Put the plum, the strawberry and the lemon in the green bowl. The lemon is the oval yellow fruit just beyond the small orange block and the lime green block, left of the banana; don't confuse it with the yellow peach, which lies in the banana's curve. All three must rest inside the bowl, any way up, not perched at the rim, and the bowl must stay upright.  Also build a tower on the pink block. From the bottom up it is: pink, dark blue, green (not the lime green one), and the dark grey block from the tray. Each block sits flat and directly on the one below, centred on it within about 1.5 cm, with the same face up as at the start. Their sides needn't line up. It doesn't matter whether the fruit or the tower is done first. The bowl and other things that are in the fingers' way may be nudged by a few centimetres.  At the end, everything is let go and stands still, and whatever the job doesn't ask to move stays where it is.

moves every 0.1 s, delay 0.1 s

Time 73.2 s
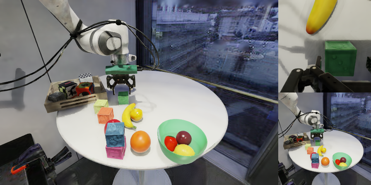C529 R476587408499600499400499492080e416458329

R503515506
R503512506
R503509506
R503507506
R503506506
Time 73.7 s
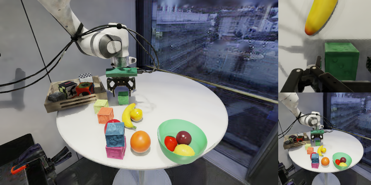C529 R476590408499600499400499491080e417459330

R503505506
R502504505
R502502505
R502501504
R501500503
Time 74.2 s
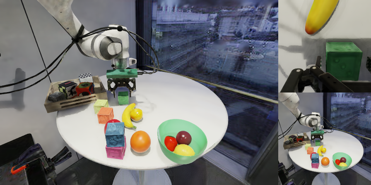C529 R477591409499600499400499491080e417460331

hold
hold
hold
hold
R500499498
R500499498
R500499498
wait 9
R499499500500500500460
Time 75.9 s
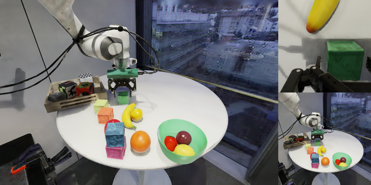C529 R477591410499600499400499491080e418460331

R499499500500500500460
R499499500500500500460
R499499500500500500460
R499499500500500500460
R499500500500500500460
